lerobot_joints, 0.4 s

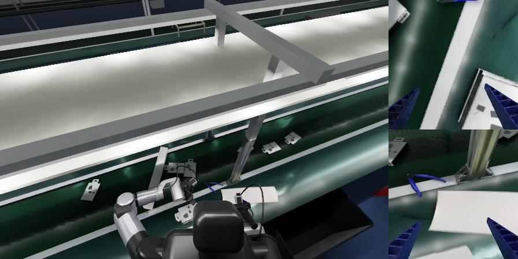R joints 25 -12 8 -135 -12 48 -93, 336 -216 88, 80 12 -59, 14 -99 -2, 103. L joints -62 53 -67 -109 59 65 64, 377 87 86, 23 -24 -94, -74 -68 -1, 103. Camera -50 38 1284, 65 0 -76, -2 -100 -2
{"right_j1.pos": 24.9, "right_j2.pos": -11.7, "right_j3.pos": 7.7, "right_j4.pos": -134.7, "right_j5.pos": -12.0, "right_j6.pos": 48.0, "right_j7.pos": -92.9, "right_grip.pos": 100, "left_j1.pos": -62.1, "left_j2.pos": 53.2, "left_j3.pos": -67.4, "left_j4.pos": -109.2, "left_j5.pos": 59.0, "left_j6.pos": 65.4, "left_j7.pos": 63.6, "left_grip.pos": 99}

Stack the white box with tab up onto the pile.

{"right_j1.pos": 24.9, "right_j2.pos": -11.7, "right_j3.pos": 7.7, "right_j4.pos": -134.7, "right_j5.pos": -12.0, "right_j6.pos": 48.0, "right_j7.pos": -92.9, "right_grip.pos": 100, "left_j1.pos": -63.2, "left_j2.pos": 48.1, "left_j3.pos": -65.6, "left_j4.pos": -98.7, "left_j5.pos": 56.6, "left_j6.pos": 65.1, "left_j7.pos": 56.9, "left_grip.pos": 100}
